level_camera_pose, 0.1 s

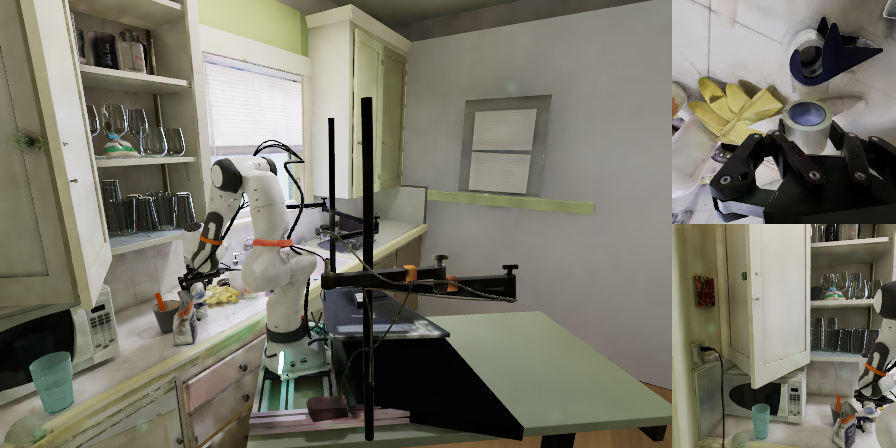R -607 630 1369, -17 93 32, -86 2 -52, 59. Camera 715, 0 23 97, 100 0 0
R348657592483593532414502448059

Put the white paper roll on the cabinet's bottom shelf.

R353649587484593533414503449020
